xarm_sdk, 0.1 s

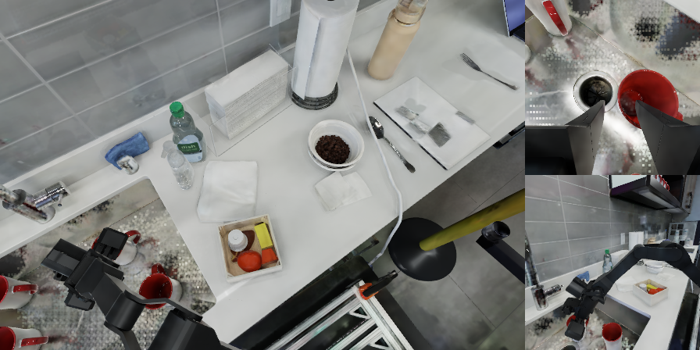R 477 306 -33, 47 30 -83, 63 -77 8, 36. Camera 149 0 750, 37 -23 -90, -52 -85 0
arm.set_servo_cartesian([477.4, 305.7, -33.2, 174.2, -33.6, 42.7])
arm.set_gripper_position(353)

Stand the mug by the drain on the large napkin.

arm.set_servo_cartesian([492.5, 313.5, -57.6, 174.4, -33.0, 42.7])
arm.set_gripper_position(351)
